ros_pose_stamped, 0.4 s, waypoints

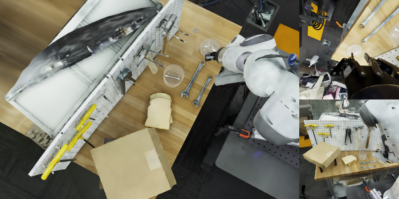R 406 -110 94, 27 -26 -93, 80 60 6, 47. Camera 461 383 1410, 7 -14 -99, -88 -48 0
pose: {position: {x: 0.4056, y: -0.1097, z: 0.0945}, orientation: {x: 0.443, y: 0.876, z: -0.057, w: 0.180}}
gripper: {position: 0.0468}

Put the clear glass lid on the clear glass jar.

pose: {position: {x: 0.4140, y: -0.1327, z: 0.0936}, orientation: {x: 0.417, y: 0.882, z: -0.090, w: 0.200}}
